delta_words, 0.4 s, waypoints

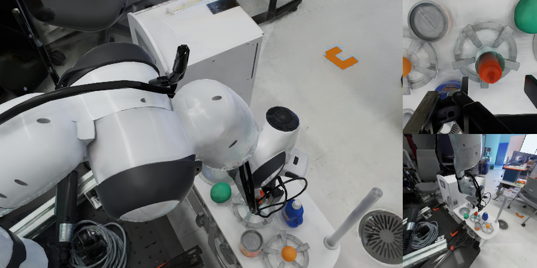R 161 974 441, -1 100 0, -42 -1 91, 67. Camera 1133, 0 84 54, 100 0 0

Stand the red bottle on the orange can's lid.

R right 5 down 64 away 2 tipaway 0 close 1
